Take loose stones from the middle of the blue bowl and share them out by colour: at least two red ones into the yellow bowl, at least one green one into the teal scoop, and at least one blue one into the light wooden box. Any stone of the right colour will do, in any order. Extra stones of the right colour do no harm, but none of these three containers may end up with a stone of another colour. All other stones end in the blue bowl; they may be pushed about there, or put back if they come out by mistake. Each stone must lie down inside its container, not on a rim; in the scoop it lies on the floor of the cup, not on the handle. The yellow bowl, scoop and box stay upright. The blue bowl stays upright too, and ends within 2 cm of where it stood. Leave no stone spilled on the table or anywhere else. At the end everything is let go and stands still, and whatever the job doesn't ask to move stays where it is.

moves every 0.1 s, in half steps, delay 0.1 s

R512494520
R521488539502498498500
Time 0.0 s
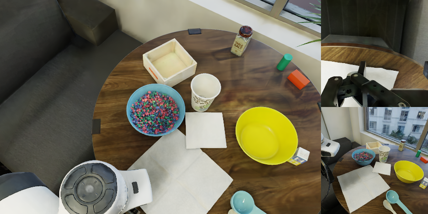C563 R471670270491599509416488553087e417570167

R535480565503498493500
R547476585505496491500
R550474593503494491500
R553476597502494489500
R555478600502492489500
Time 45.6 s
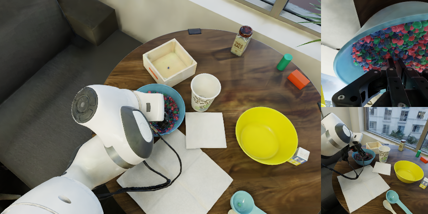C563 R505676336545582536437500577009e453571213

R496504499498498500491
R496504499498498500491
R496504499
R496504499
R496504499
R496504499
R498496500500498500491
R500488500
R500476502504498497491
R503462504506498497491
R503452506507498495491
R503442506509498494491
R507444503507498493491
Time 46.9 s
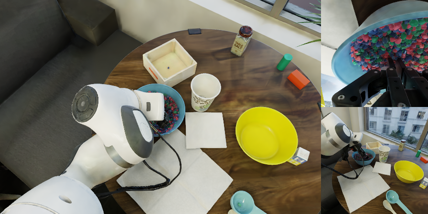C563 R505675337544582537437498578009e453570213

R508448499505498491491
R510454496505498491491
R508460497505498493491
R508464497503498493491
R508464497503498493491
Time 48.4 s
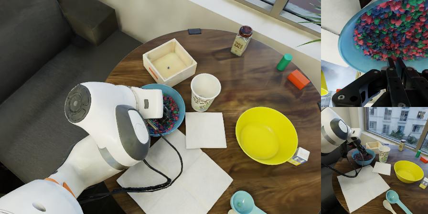C563 R506668337547579539436500577009e447569211

R499500504
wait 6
R513484494
R526468485499500504491
R548456470497498505491
R566450457494498501491
R573450449492496499491
R578460444492496499491
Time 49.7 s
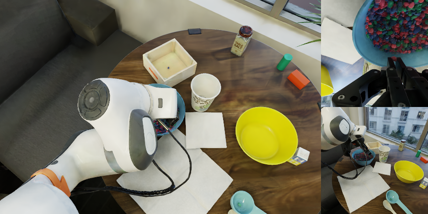C563 R512663334543582539437496578009e445568210

R580466444490496500491
R584472443490496502491
R584478447488496502491
R587480453487498504491
R588482455485498507491
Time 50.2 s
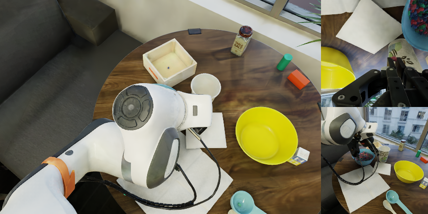C563 R528658325540584537437497578009e444567209

R589488463485496509491
R592496470488496510491
R595502474488496512491
R566506485489496510491
R569512488490494512491
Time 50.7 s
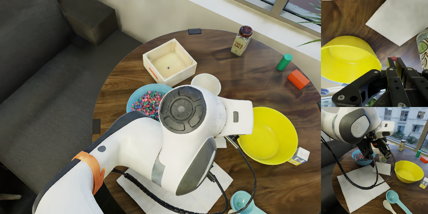C563 R546655317538587531438499578009e451569208

R571516490488494512491
R585516488488494512491
R567514491489496510491
R574522494489496510491
R576532495489496508491
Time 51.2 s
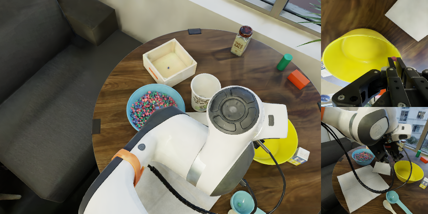C563 R558657314533590529437498578009e462573208

R588538493487494508491
R590552495487494508491
R585564500487494508491
R576570505487496508491
R554556509489496506491
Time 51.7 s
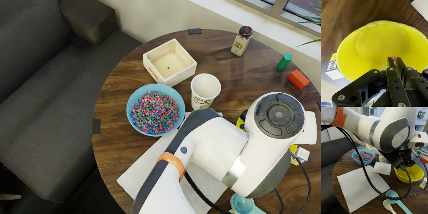C563 R573665312528592526437497578009e474579210

R540552509490496504491
R528546508490496502491
R521544503490496500491
R518540501490496500491
R516536501490496500491
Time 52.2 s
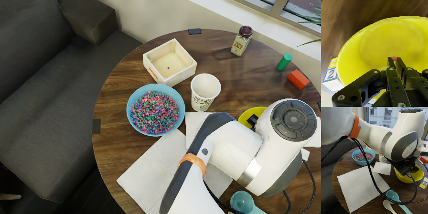C563 R577672313526593525437497578009e481585212

R514526500492496499491
R512522500491496497491
R510522500491496497491
R510524500491496497491
R508526501493496497491
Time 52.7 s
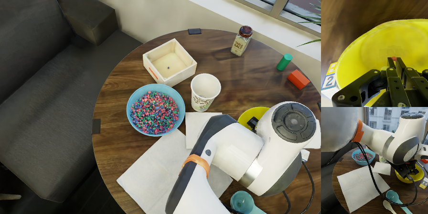C563 R578676313525594524437497577009e483587213

R510526500493496497491
R510520500493496497491
R511514502495496495491
R509510503495496495491
R509508503495496495491
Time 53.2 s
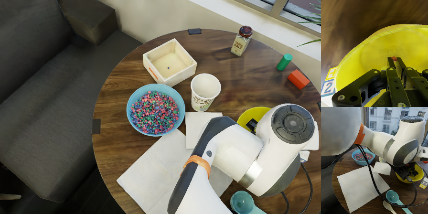C563 R578679313524594524437497577009e484588213

R509508503495496495491
R509508503495496495491
R507506503495498497491
R505504503
R504502501
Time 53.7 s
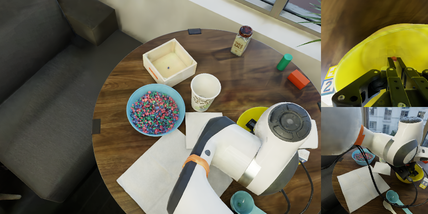C563 R579679313526594523436499577009e484588214

hold
hold
hold
hold
hold
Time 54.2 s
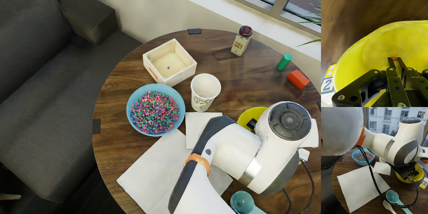C563 R580680313526594522436500576009e484588214

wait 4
R498500498500500500514
R498500498500500500510
R498500498500500500510
hold
hold
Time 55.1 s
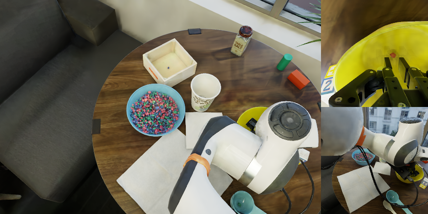C563 R580680313526594522436500576018e484588214

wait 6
R490476502
R482452503502500498500
R453422510503500495500
R423400513505502493500
R403408512505502495500
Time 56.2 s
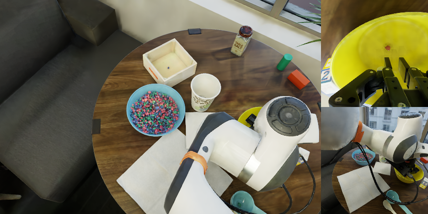C563 R577672316528593524435500576018e480585214

R392422508505504495500
R395440501505504495500
R424462495505504495500
R427470498507504495500
R426472504511504492500
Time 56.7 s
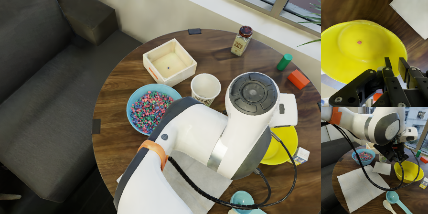C563 R561660319531592525434501576018e468576212

R415468512513504492500
R428472508511504492500
R422472509509504492500
R420472509511504492500
R411472515513504492500
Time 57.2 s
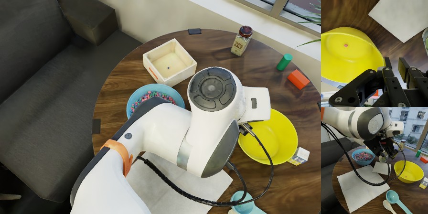C563 R548656323535589528435501576018e458571211

R429476510511504494500
R424480509511504492494
R420482509513504492494
R411486515513504492495
R429488510511504492500
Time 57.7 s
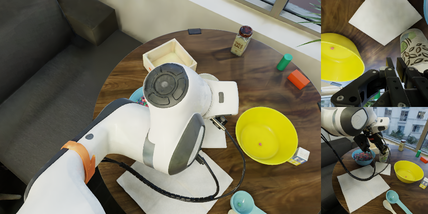C563 R535654326538587531435501576012e449569210

R429492510511504492500
R427498512511502490500
R417504516511502490500
R433504511511502492500
R435516511511502492500
